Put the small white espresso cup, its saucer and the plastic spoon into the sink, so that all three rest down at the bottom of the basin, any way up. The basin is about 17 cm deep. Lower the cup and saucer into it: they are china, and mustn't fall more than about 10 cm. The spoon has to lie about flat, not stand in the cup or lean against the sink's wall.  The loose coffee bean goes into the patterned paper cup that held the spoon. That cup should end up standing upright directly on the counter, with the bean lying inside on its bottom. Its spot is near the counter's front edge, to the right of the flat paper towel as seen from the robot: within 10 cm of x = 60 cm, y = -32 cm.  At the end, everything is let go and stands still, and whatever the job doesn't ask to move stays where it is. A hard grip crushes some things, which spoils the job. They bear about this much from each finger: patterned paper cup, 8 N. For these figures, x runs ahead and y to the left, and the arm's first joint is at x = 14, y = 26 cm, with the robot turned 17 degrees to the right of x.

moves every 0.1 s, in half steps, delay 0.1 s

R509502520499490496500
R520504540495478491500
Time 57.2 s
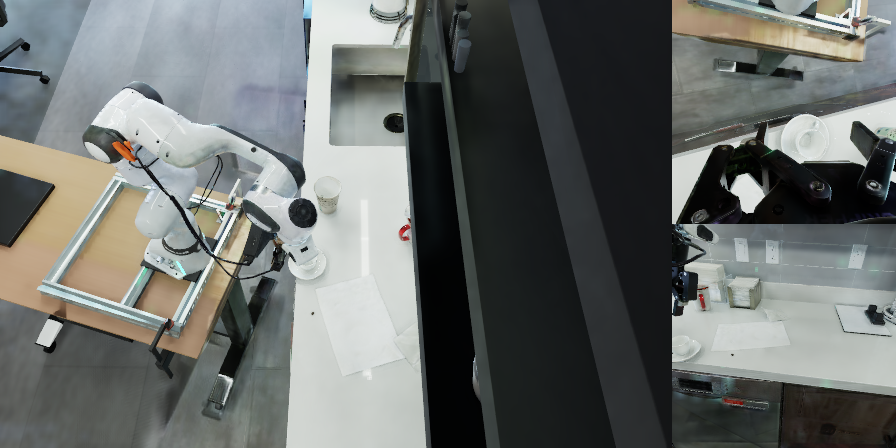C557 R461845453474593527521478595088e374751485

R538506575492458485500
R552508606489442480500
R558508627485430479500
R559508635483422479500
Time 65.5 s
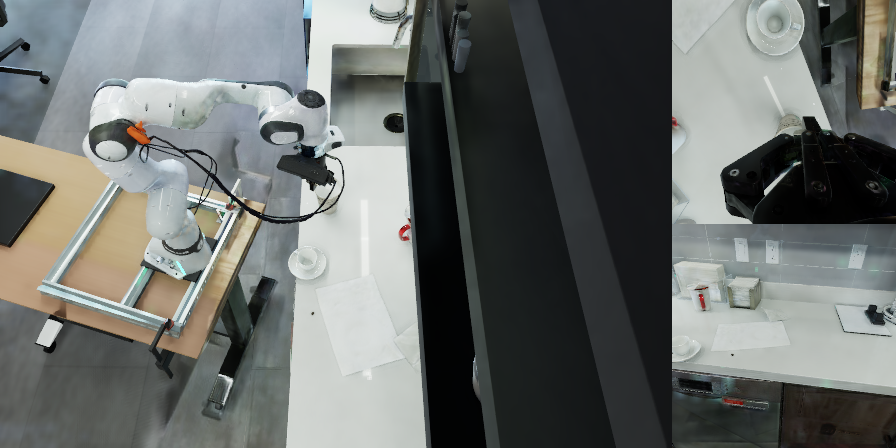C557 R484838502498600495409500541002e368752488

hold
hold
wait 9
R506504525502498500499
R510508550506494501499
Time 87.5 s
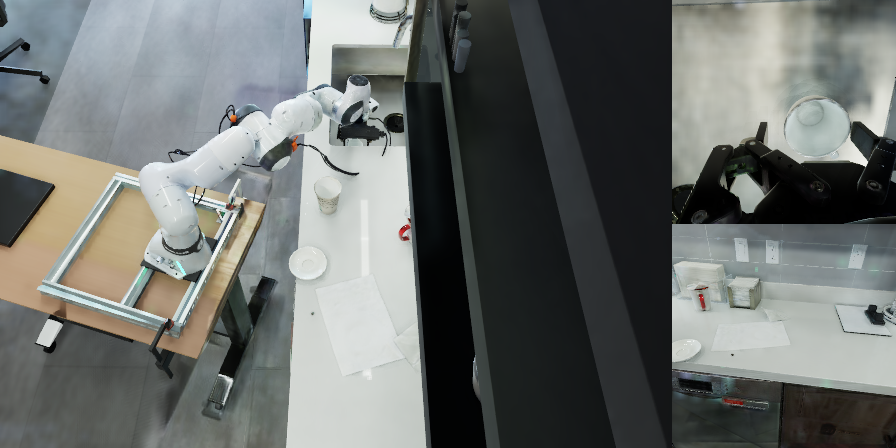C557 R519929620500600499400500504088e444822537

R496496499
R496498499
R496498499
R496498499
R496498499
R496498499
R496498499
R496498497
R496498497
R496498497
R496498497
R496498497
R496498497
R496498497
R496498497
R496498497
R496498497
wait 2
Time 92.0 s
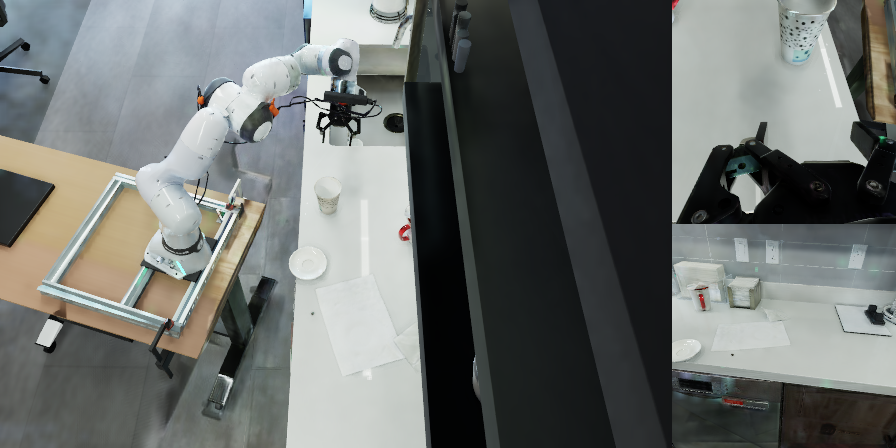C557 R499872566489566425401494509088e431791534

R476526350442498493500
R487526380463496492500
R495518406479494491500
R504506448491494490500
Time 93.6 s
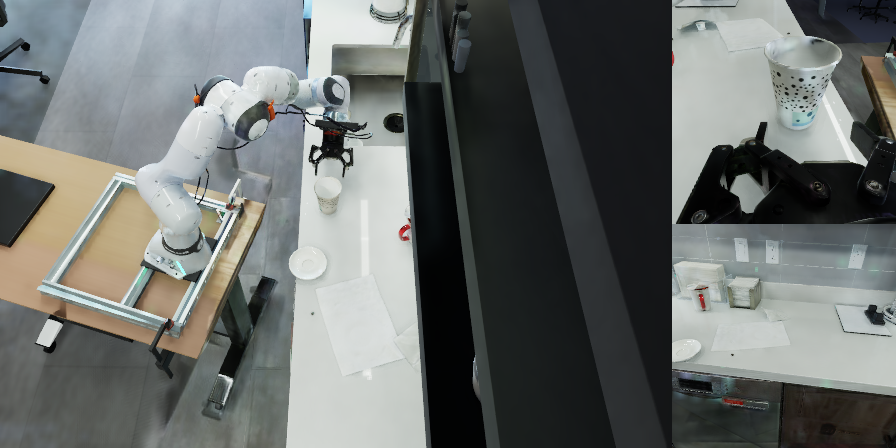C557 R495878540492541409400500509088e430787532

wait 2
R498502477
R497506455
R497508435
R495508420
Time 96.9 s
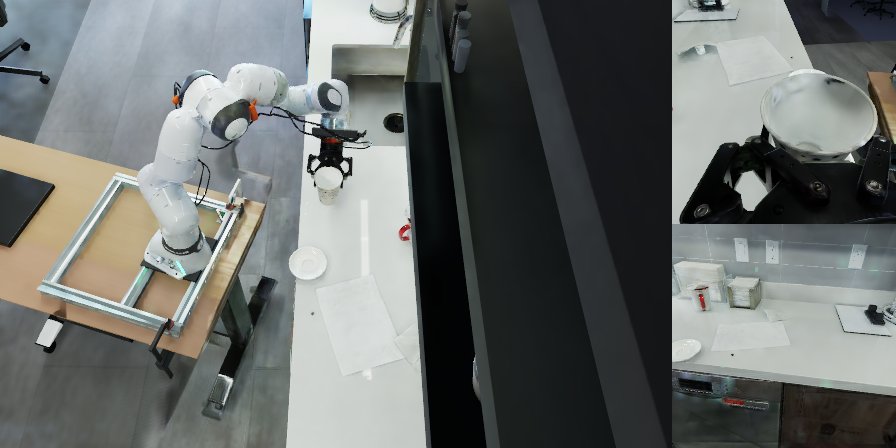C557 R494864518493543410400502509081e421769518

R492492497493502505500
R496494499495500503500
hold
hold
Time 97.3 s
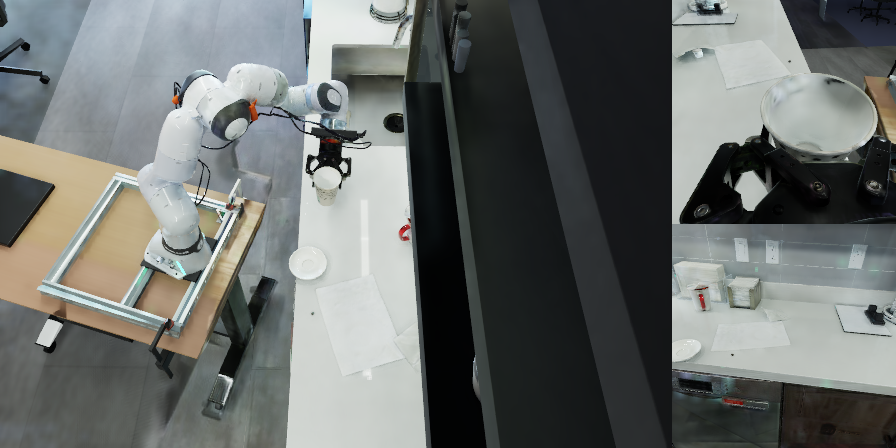C557 R493863518492541409400501509081e421769518

hold
R502502502
R504502503
R504502503
R503500505
R503500505
R501498504
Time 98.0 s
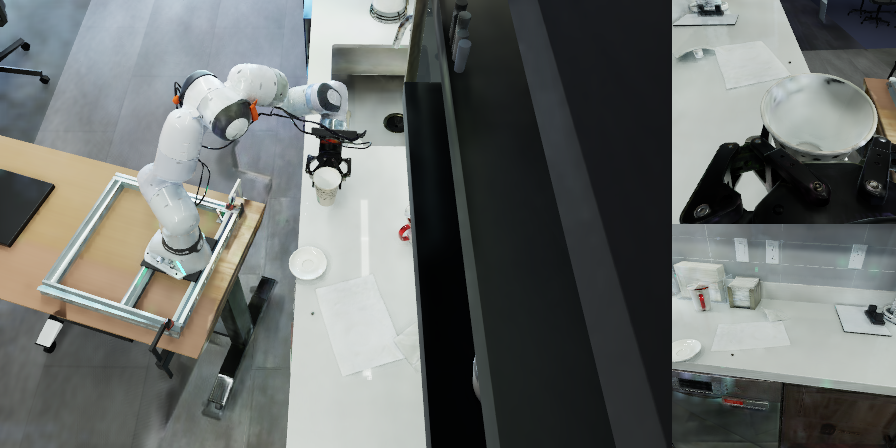C557 R493863517492541409400500509081e422770518

hold
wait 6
R501502472
R501502445500502500500
R500502399500504500500
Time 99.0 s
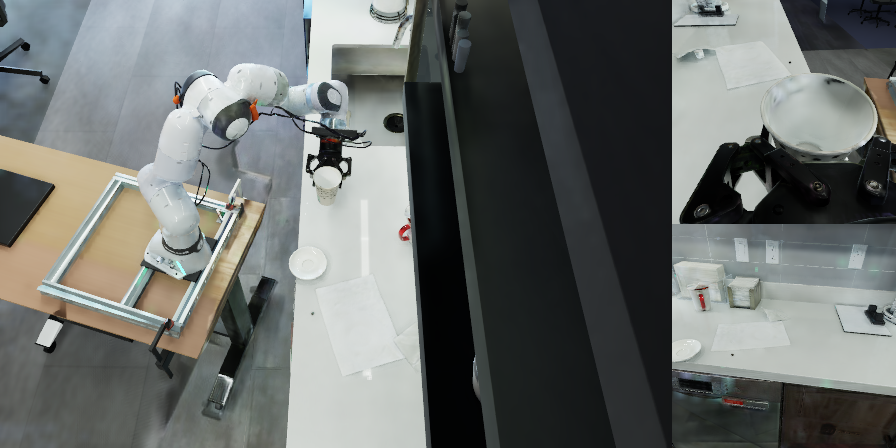C557 R494863517492540409400500509081e422770518

R499502358
R498502327506502499500
R493502310508502499500
R487500307511502498500
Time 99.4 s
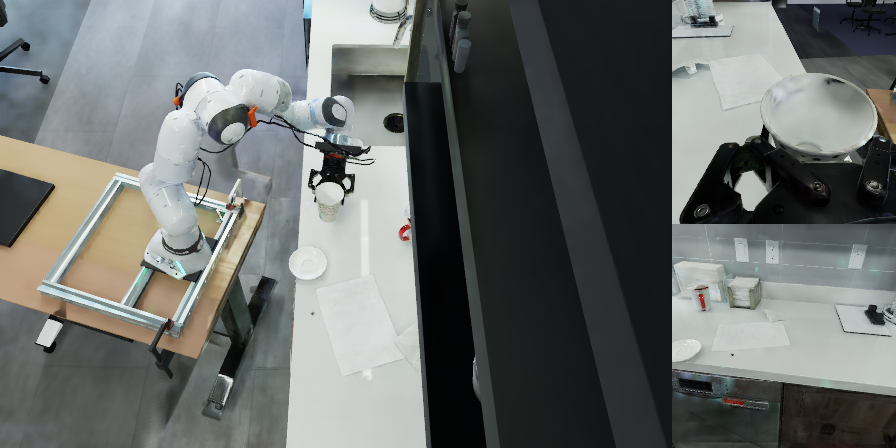C557 R495863502488537408401500512081e422768514

R482502311511500498500
R482504315511498498500
R481506319511498498500
R481508321511498498500
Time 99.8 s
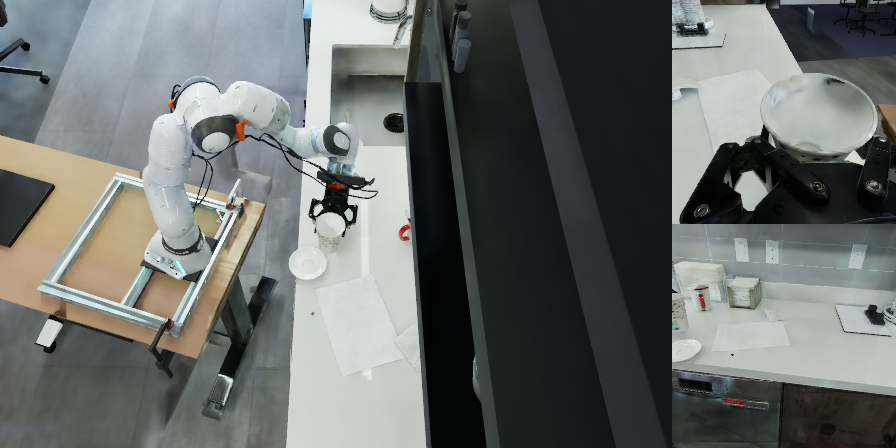C557 R496862469484536408401500517081e418762502

R482510323511498498500
R482510325511498498500
R484512327511500498500
R483512329511500498500
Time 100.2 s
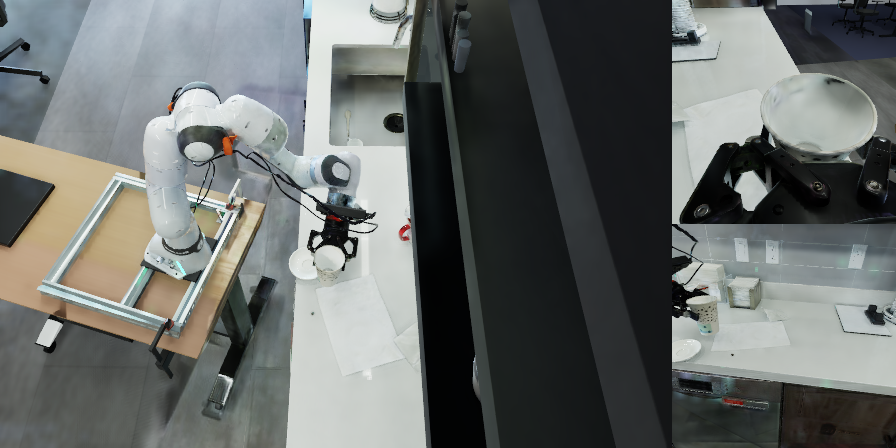C557 R496862441482536409402500519081e416760494

R485512331511500498500
R487514332511500498500
R489516332511500498500
R495516333509500497500
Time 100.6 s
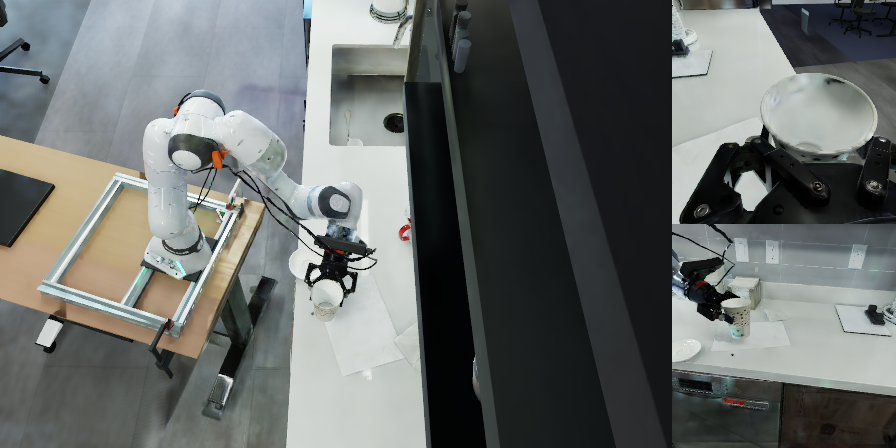C557 R494861413480537409402500522081e416760486

R502518330509500497500
R508520329507500497500
R510524327507500497500
R512524326506500499500
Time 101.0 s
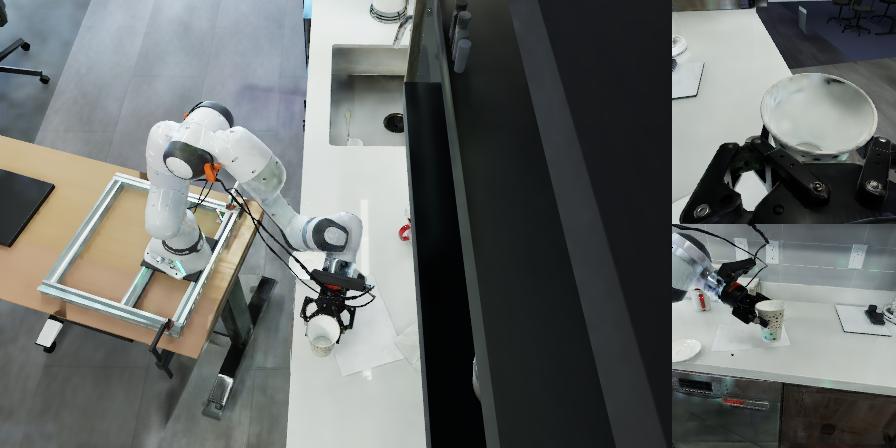C557 R493860386478538410403500524081e419762480

R513524324506500499500
R515524322504500499500
R515524320505500497500
R517542345
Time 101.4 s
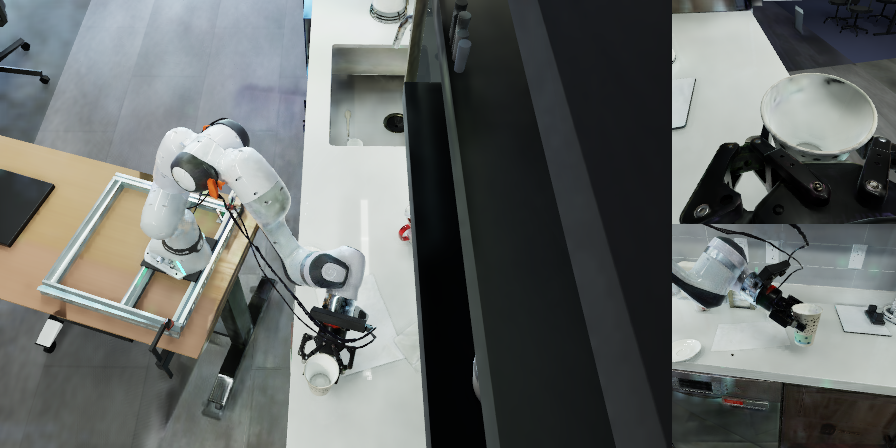C557 R492860363476539411403499526081e425767473

R517560371505500497500
R517576420505500497500
R517586458507498497500
R517586484507498495500
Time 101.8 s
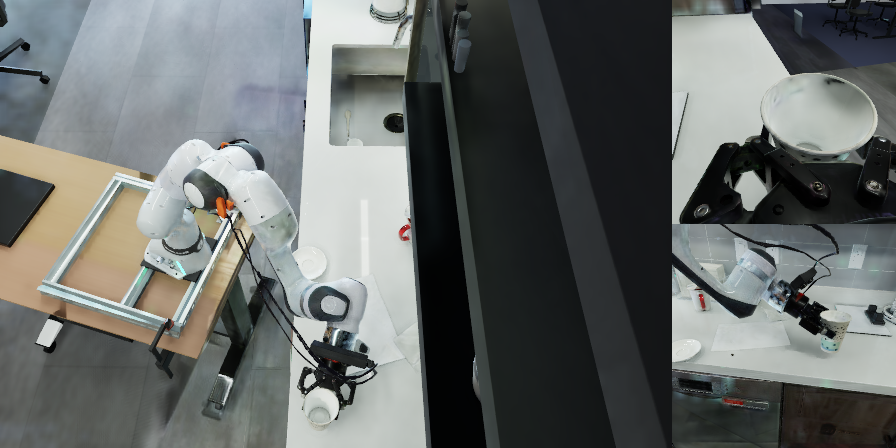C557 R493865341474537411404498527081e434776464

R511582496507498493500
R507576497508500489500
R502574498508500489500
R502556498508500489500
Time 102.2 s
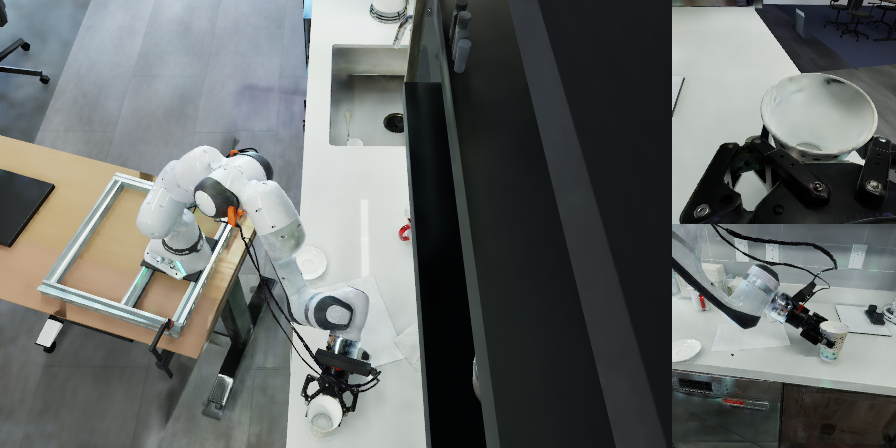C557 R494875340474537411404496526081e439782462

R500542498508500489500
R500528498506500489507
R498522498508500489507
R498520498508500489505
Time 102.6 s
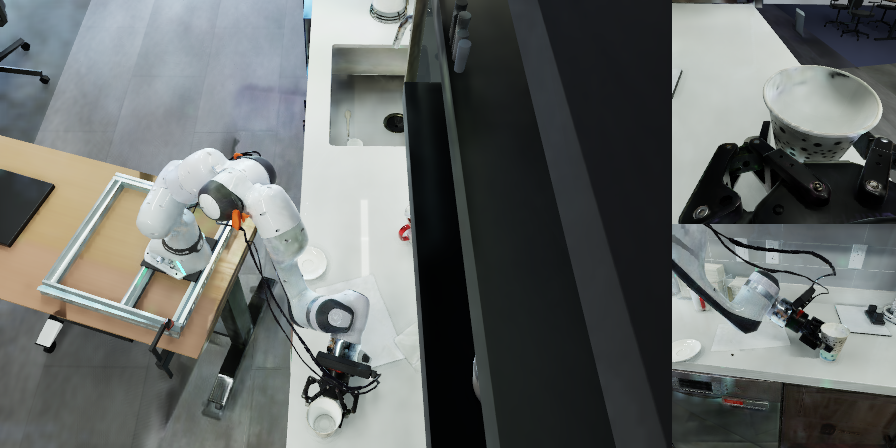C557 R495879340474537411404496526086e440784462

R498520498508500489500
R494518499506502491500
R494514501505502495500
R495512503
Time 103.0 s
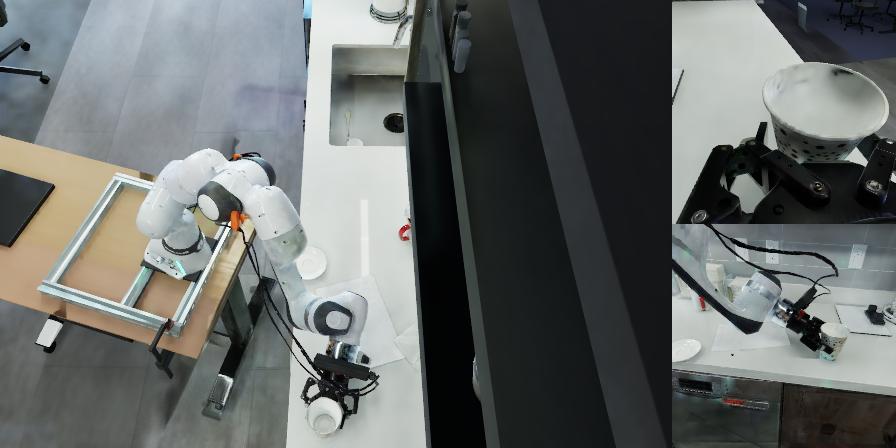C557 R495880339476539411403499526088e440784461

R499508506
R499504506
R499502506
R497500504
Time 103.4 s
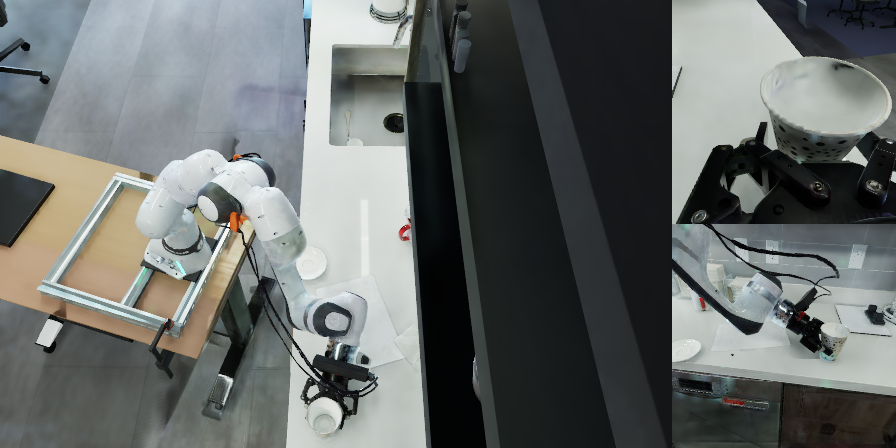C557 R495881340476540412403500526088e440784460

R496500501
R496498501
R496498501
hold
hold
R498496500
R498496500
R498496500
R498496500
R498496500
R498496500
R498496500
R500496500
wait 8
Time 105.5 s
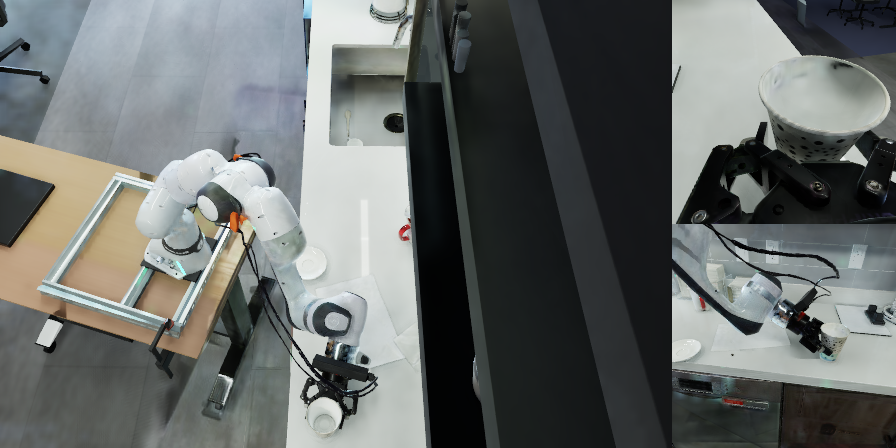C557 R494881340476541412403500526088e440784461

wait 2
R504496523
R511492544
R518488576
R523486597
R514486622513500494500
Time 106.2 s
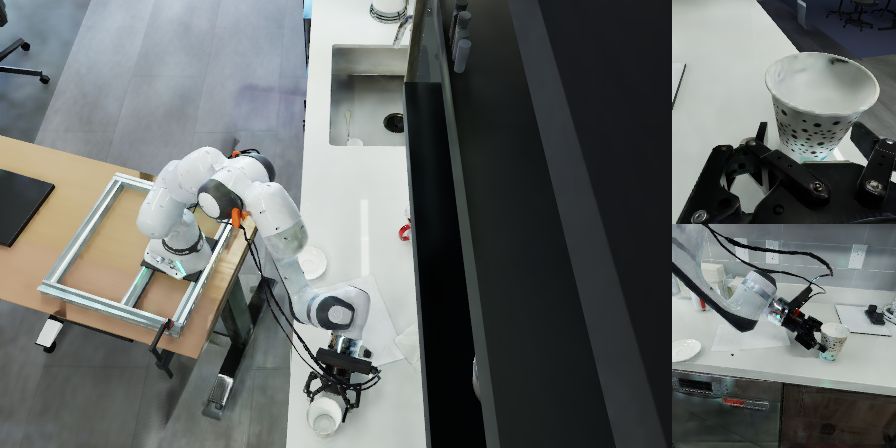C557 R496880344476540412403499526088e440783463

R504488636524500490500
R481490651545502485460
R461490662562500482460
R452490668574500480460
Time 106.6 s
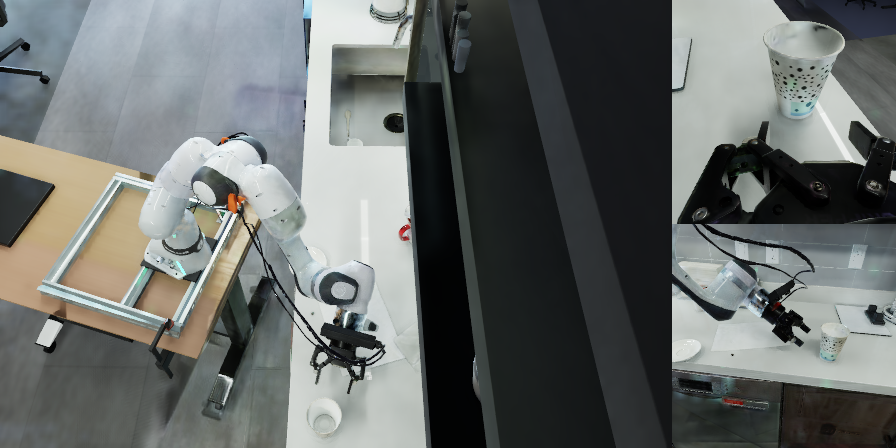C557 R499880366476552418404499527080e434775470

R451490672579496474460
R453490673581496473460
R454490671580496471466
R458492669578496470476
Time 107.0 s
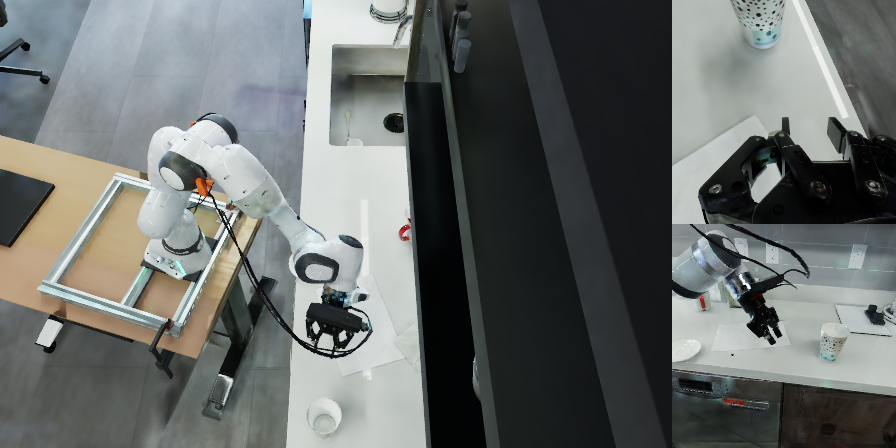C557 R493880392481583447404496529041e417762473

R460492668576496470486
R465504652568496471500
R467514637561498472500
R478532586540500478500
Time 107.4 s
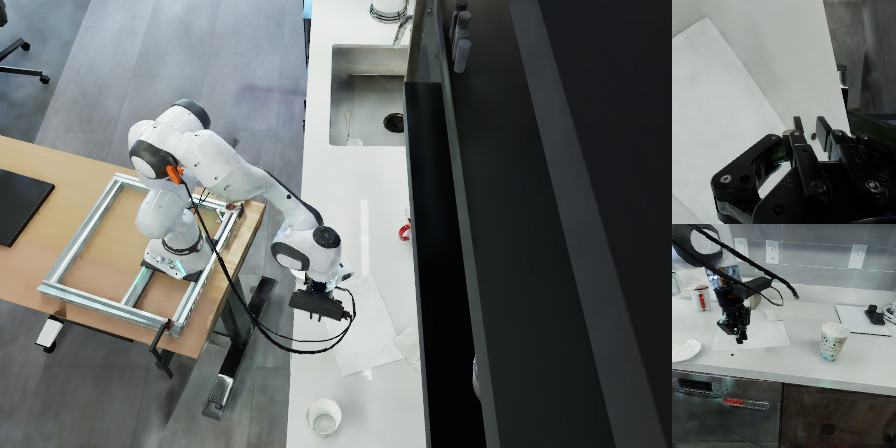C557 R487880420492599486404495527021e402755476

R487544542521500485500
R497536508506500489500
R506524491499502492500
R511512484497502493500
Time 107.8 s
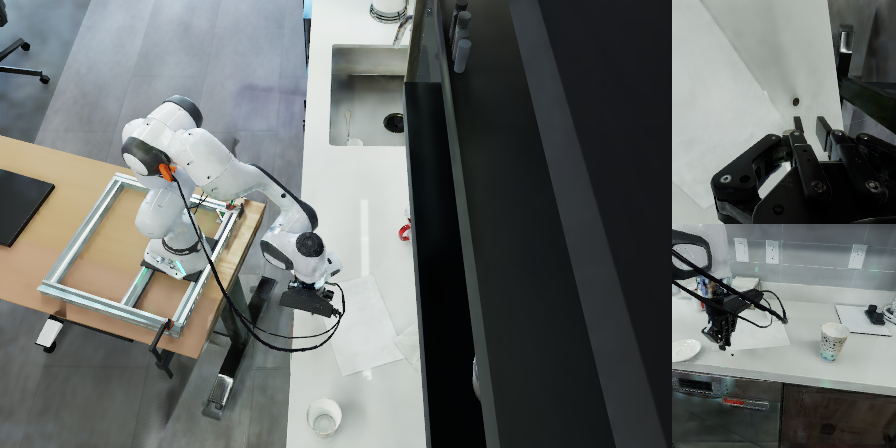C557 R483885430497600502403497526021e398754477

R513506480495502493500
R514504478495502495500
R514504478495502495500
R511506482
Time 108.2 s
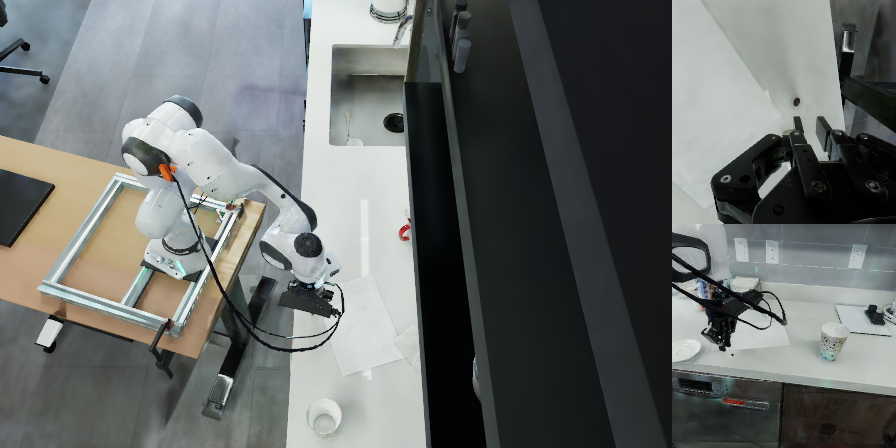C557 R484885430499600501403498526021e398754477

R506506487
R505504493
R503502496
R503498496
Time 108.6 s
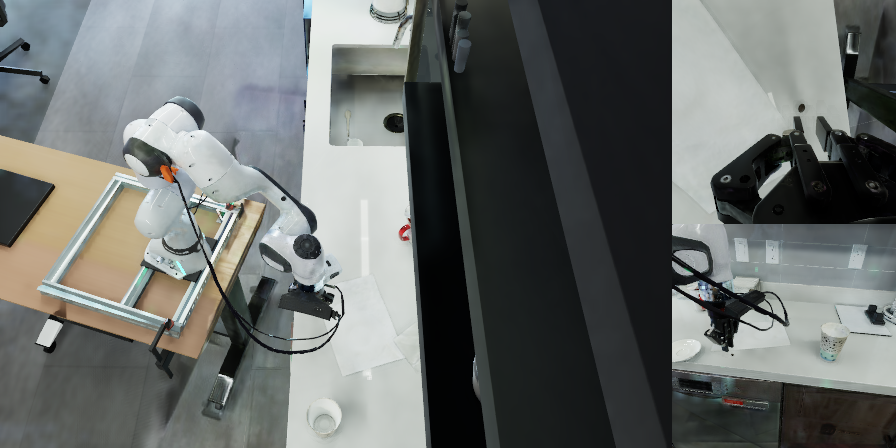C557 R485886428500600500404500527021e399754477

R503496496
R503496496
hold
hold
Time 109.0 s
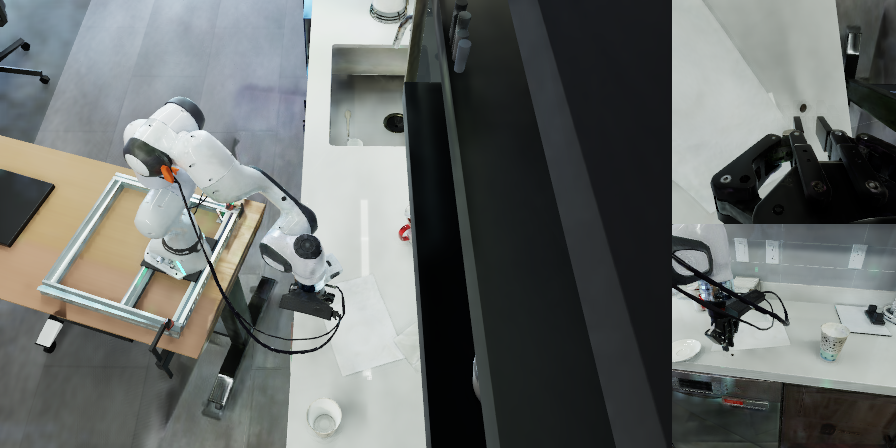C557 R485886428500600500404500527021e400754477

hold
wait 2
R496518489500510502500
R493536479500520500500
R493538479500520500500
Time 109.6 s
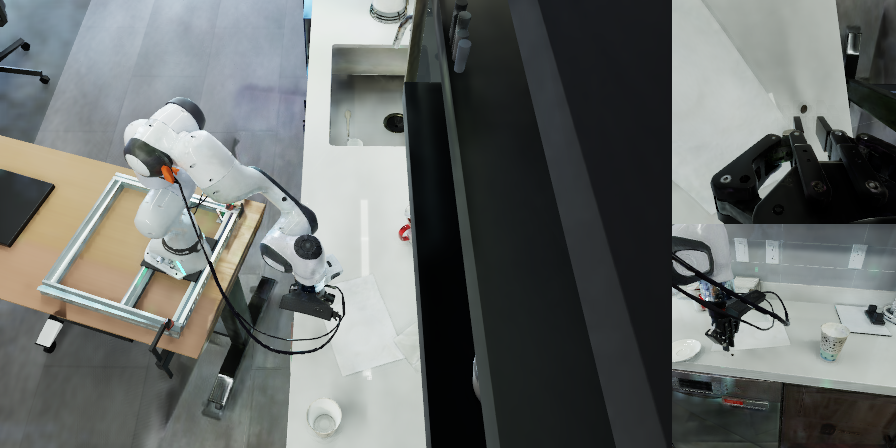C557 R485887427500600500404500528021e400755476

R499534484500514500500
R503524492500508498500
R507516497500506498500
R508510499501506496500
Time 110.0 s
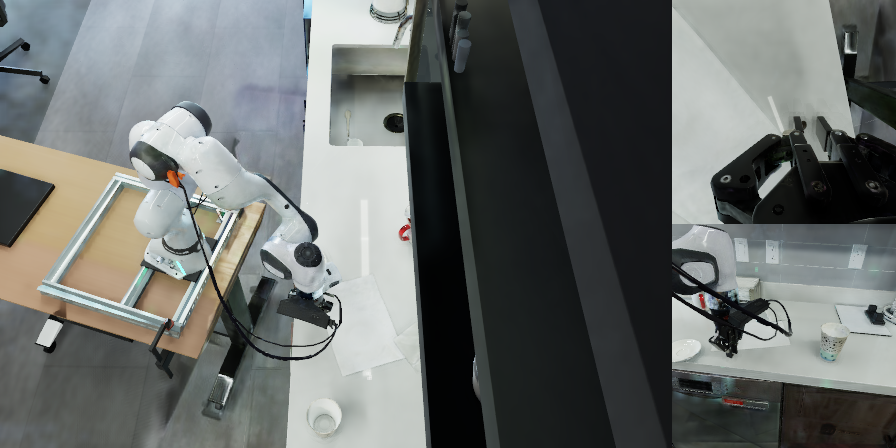C557 R483891425498600499405498532021e404756475

R506508501501506496500
R506508501501506496500
R506508503501506496500
R506506503501506496500
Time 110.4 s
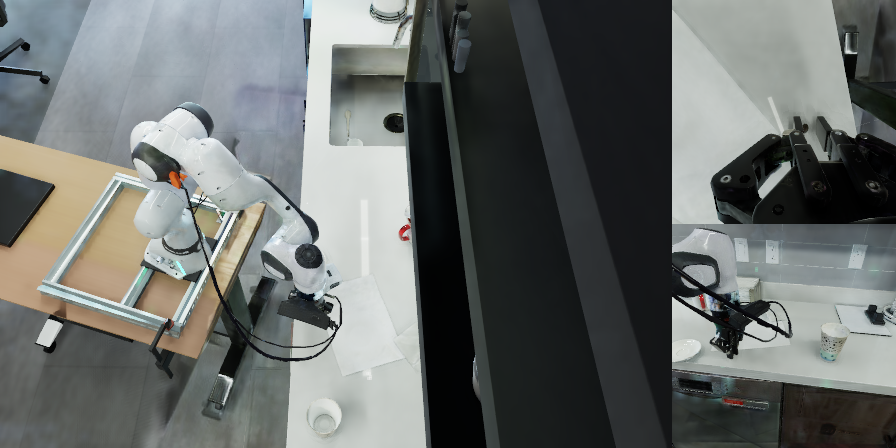C557 R484893425498600499405498533021e405756474

R506506503503506496500
R506506503503506496479
R506506503503506496479
R504506503501504496482
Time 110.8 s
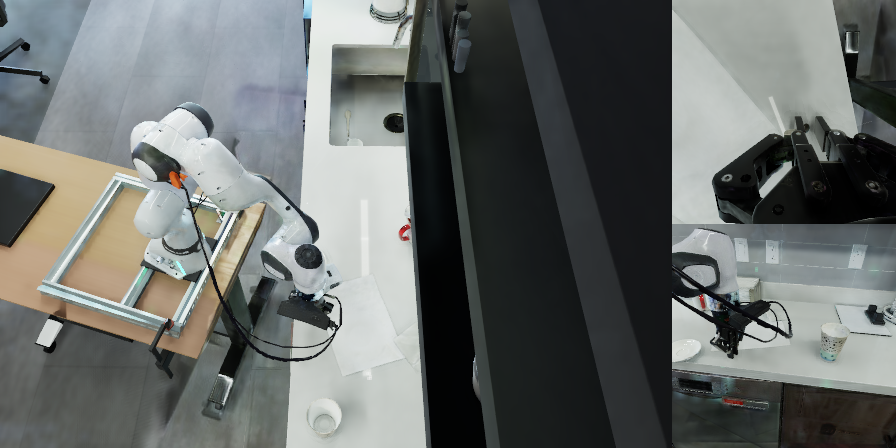C557 R484893425499600499406499534013e405756474

R499506504500502498492
R499506504500500500494
R497506504500500500494
R497506504500500500494
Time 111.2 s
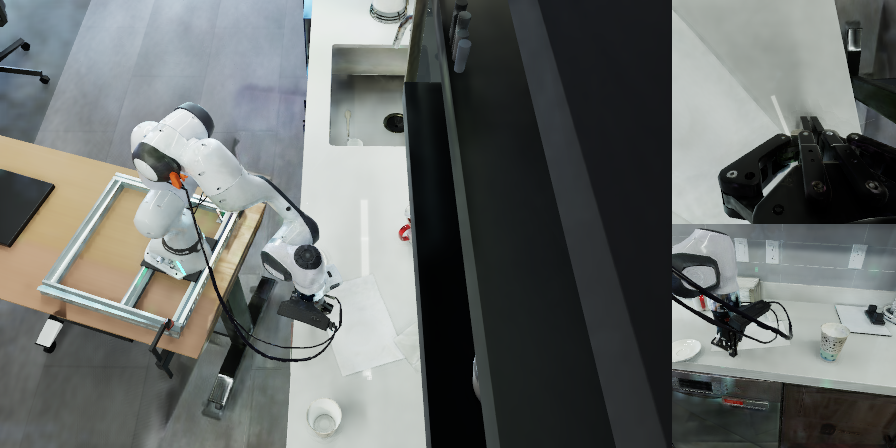C557 R485893425500600500406500535007e405756474

R497506504
R497506504
R497506504
R497506504
R497478504
R497448504
R497424504
R495402505
R491416507
R487436508
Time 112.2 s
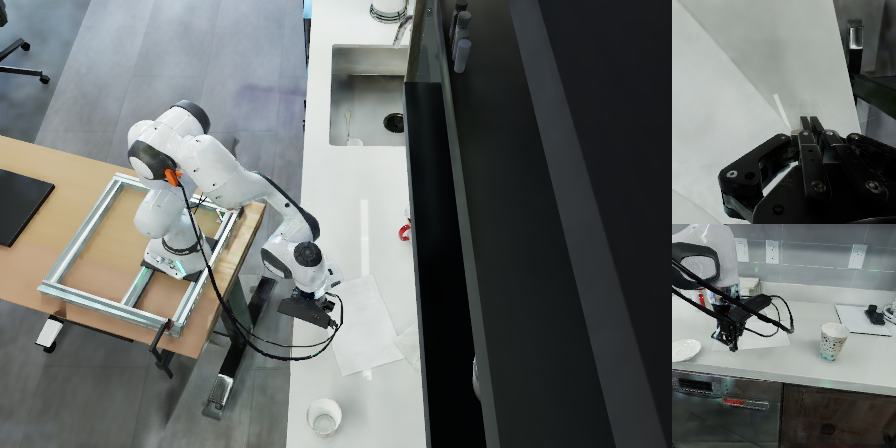C557 R486887424501600500407501536007e402755475

R483460507
R481476505499498506494
R481482505499498506494
R483482505499498506494
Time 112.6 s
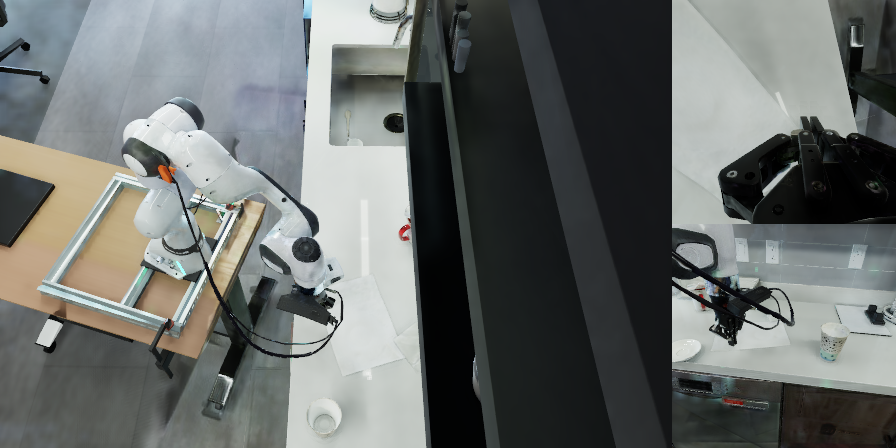C557 R486882425502600501407502536007e399754476

R487482504
R491482503
R496488501
R498494502
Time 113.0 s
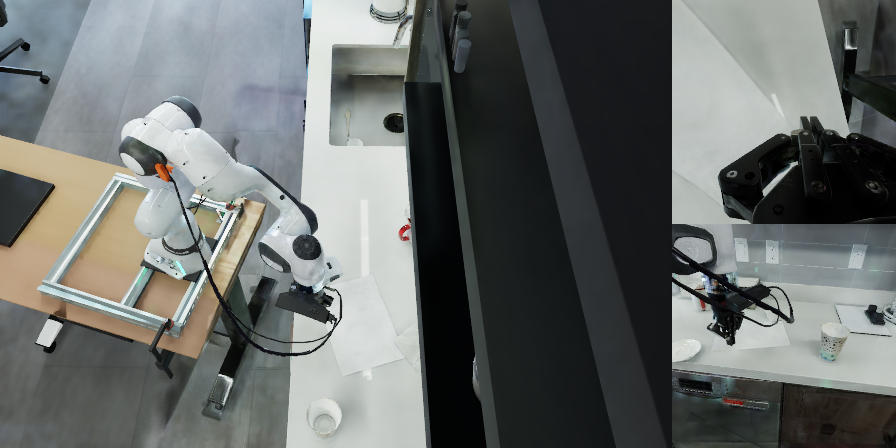C557 R485881425500600500406500535007e397754477

hold
R500506500
R498506500
R500506500
R500504500
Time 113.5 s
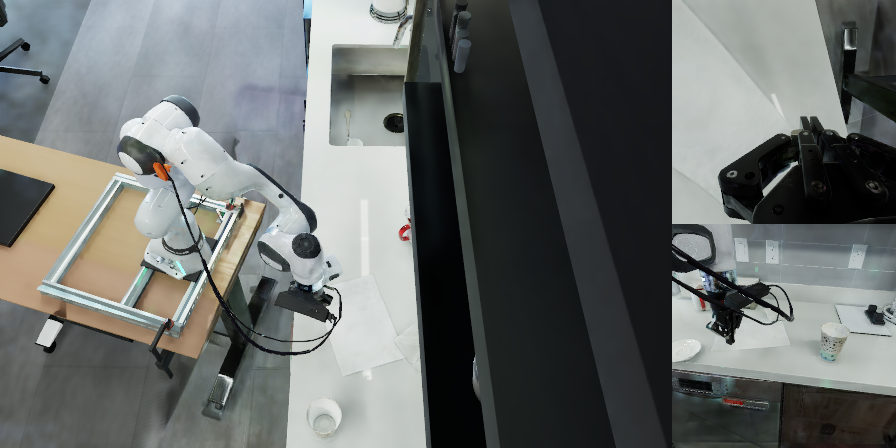C557 R484880425500600500406500535007e396753477

R502504498
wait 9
R504500499
R504500499
R506486479
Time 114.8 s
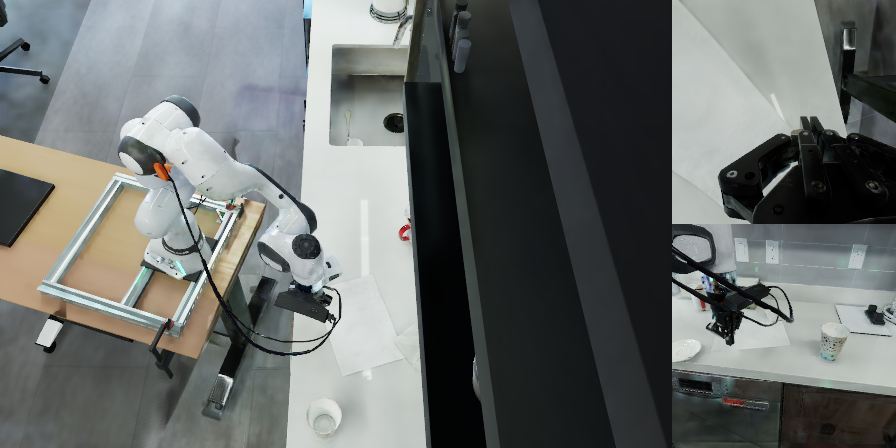C557 R484880425499600500406499535007e397754477

R509472459
R513448423
R513428395
R511416368503496505494
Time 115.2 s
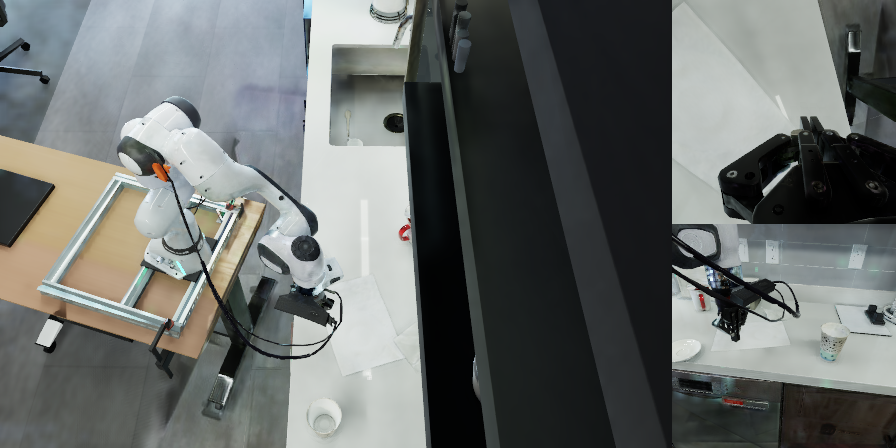C557 R486877421502600499407502536007e397754477

R514412354503496505494
R517424345505496505494
R522440341505496505494
R528464340507496505494
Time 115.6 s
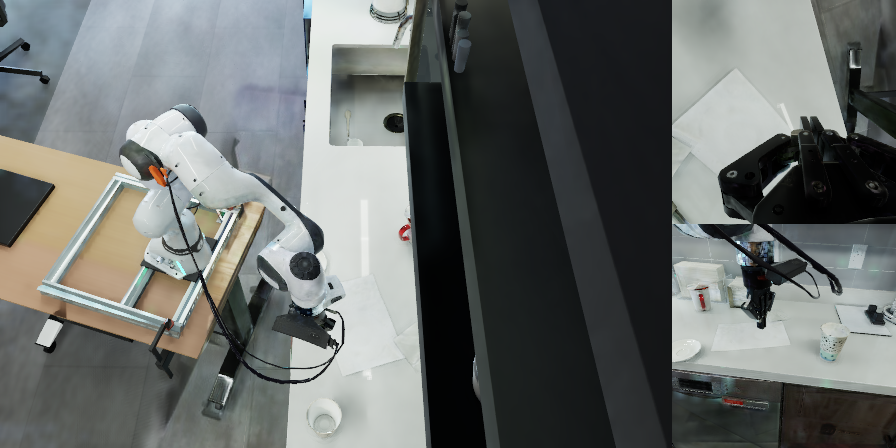C557 R487864400502600497407503536007e400755473

R533482337510496504494
R537500334510496504494
R540510328510496504494
R539512334510496504494
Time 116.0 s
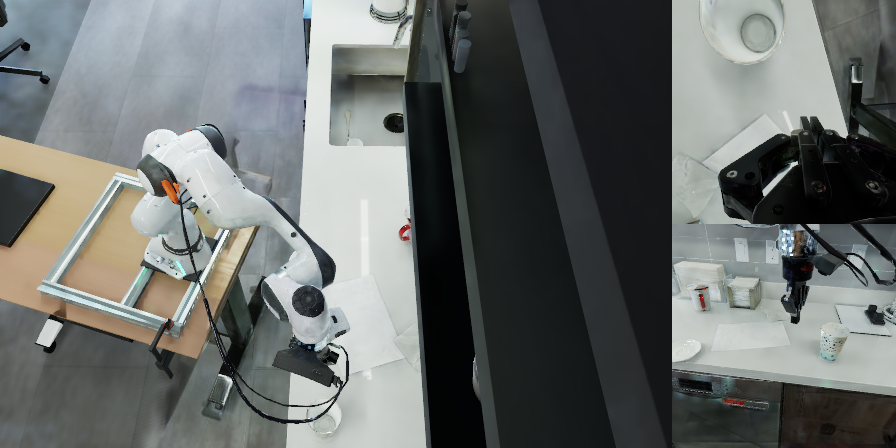C557 R489858375501600496407502536007e411761464

R540512342510496502494
R535510372510496500494
R533506400508496499494
R526502441509494497494
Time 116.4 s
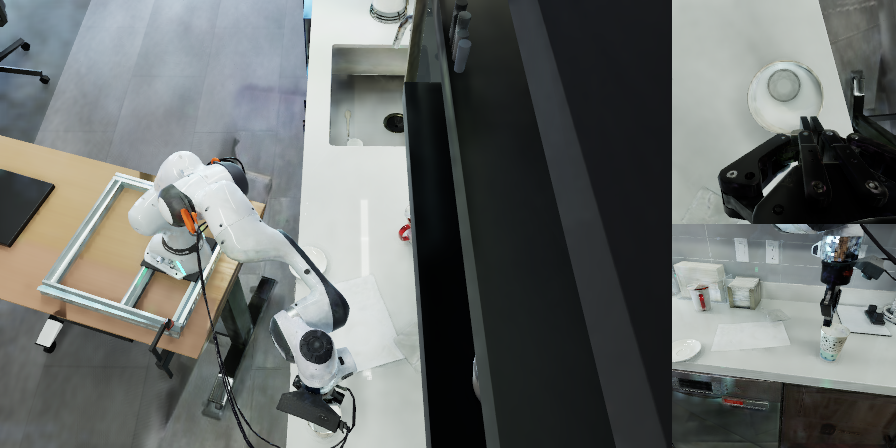C557 R493860349498600496407500537007e423775449

R523498471509494497494
R517494493511496496494
R512490504511496496494
R507490505511496494494
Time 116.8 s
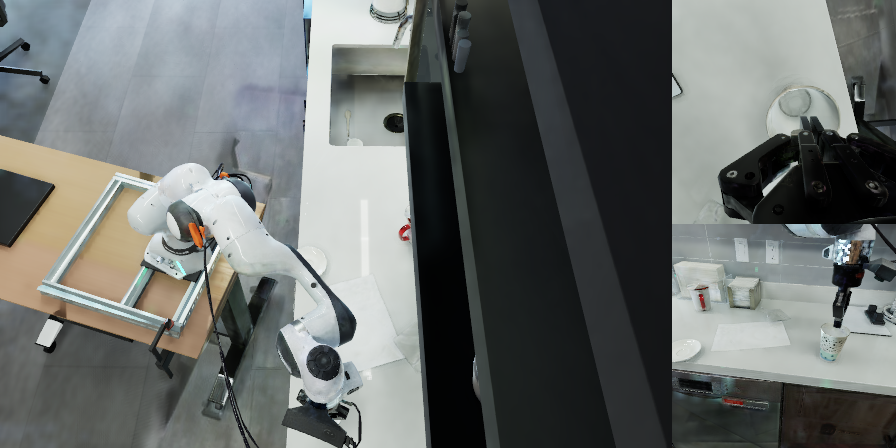C557 R495861343497600496407499536007e427783443

R503492507511498494494
R500494502509498495494
hold
hold
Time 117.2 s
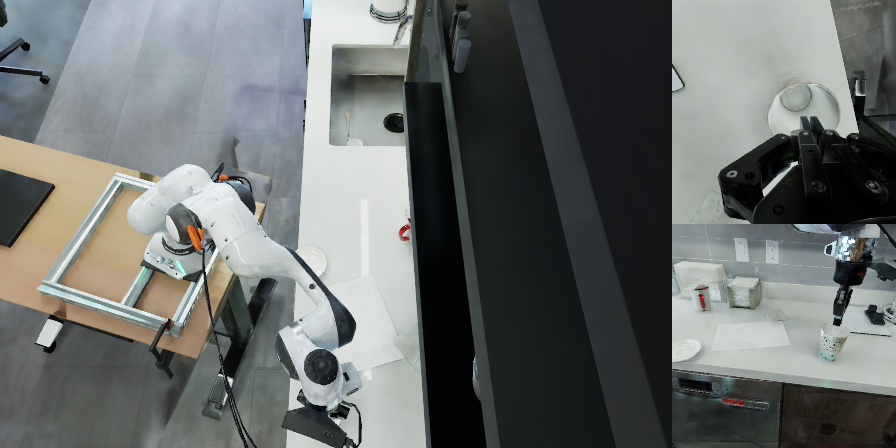C557 R495860344499600500406500535007e426783442

R504504503
R503504505
R501502504
hold
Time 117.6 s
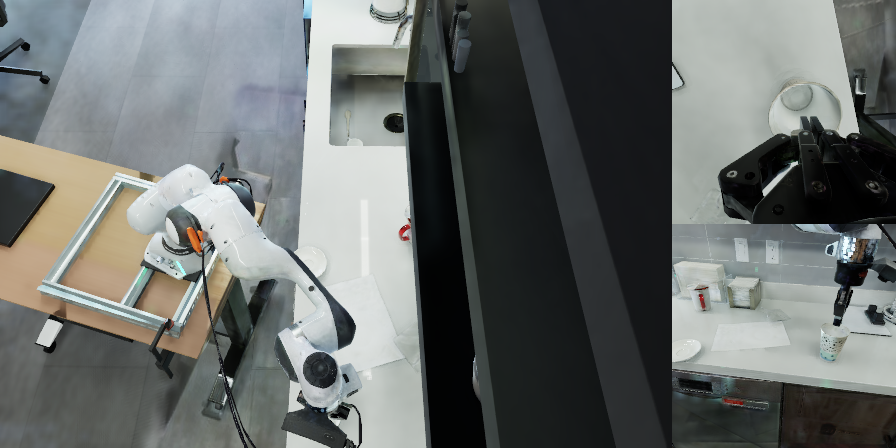C557 R496861344500600501406500535007e426784441

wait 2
R498516500
R498534500
R496556499
R496574499
R498576498
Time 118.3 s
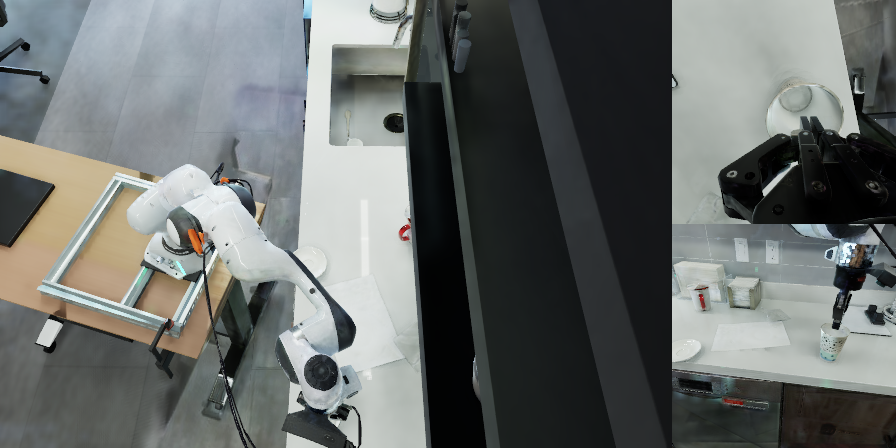C557 R495864344499600502406498535007e427785441

R500570498
R502546498
R504524499
R504508499495500495514
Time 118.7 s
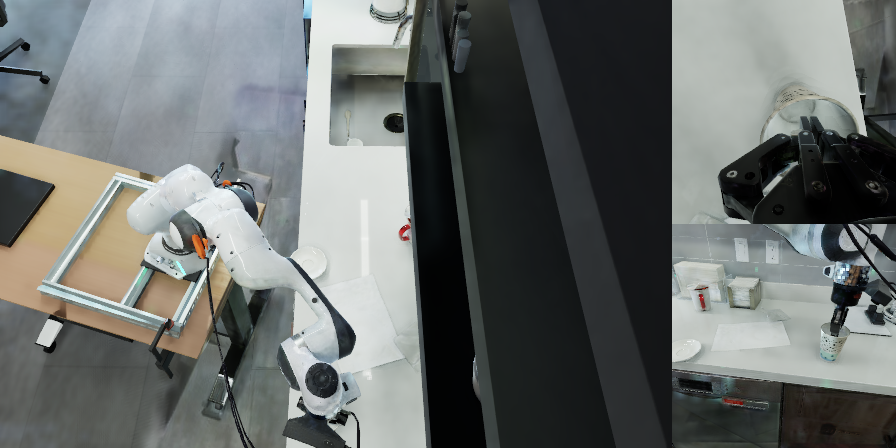C557 R494874344498600502406497535007e428787440

R504502499495500495508
R504502501497500495508
R501502504
R501502506
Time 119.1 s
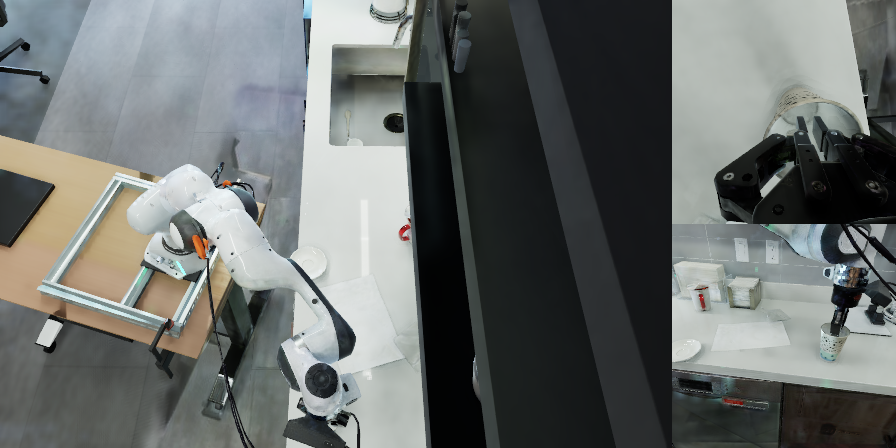C557 R495874343499600501406498535014e428787440

R499498506
R497496506
R497494504
R498496502
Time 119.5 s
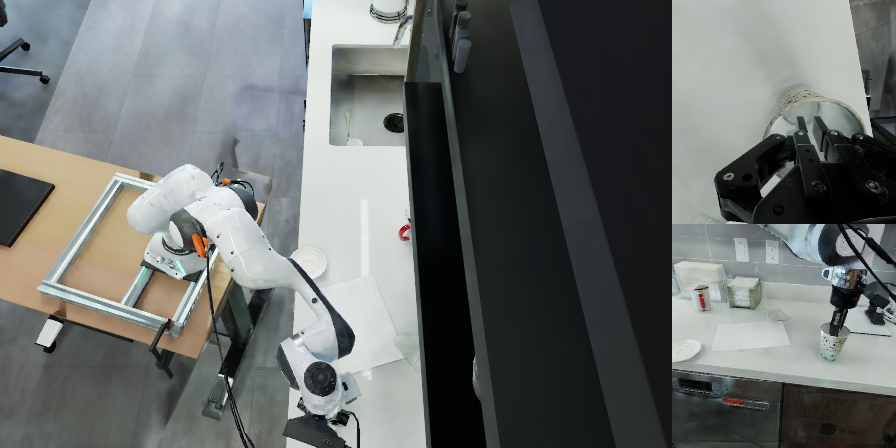C557 R495875344500600500406500535014e428786440

hold
hold
hold
hold
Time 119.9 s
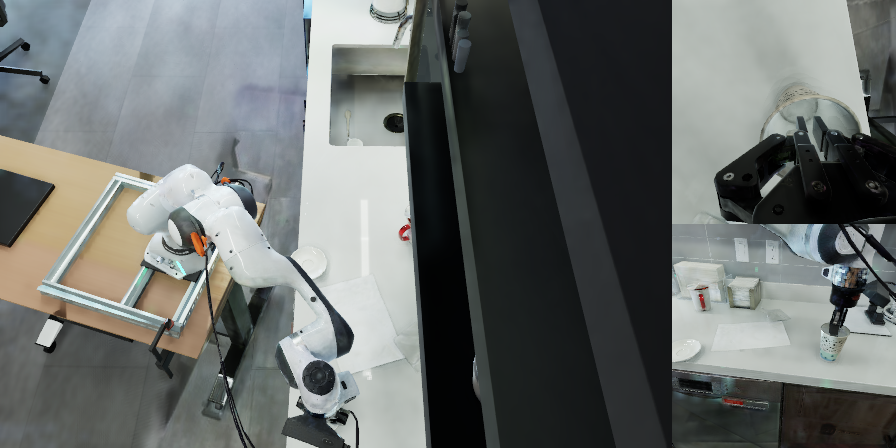C557 R495874344500600500406500535014e427785441

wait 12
R502476498
R502452498
R499408508502502500500
R491372521506506503500
R476386575522526504507
R462414623534546504507
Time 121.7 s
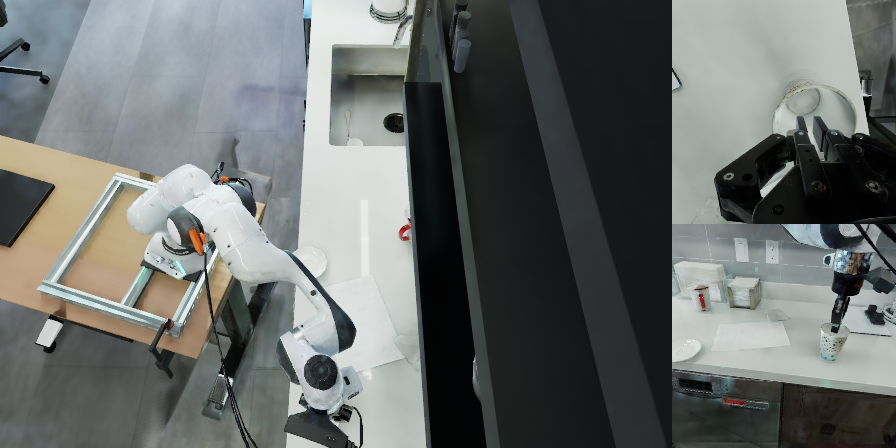C557 R497864345502600501407501536015e427784442

R453456663545558507505
R449486686551564510500
R447506700552566515500
R444514706554566519500
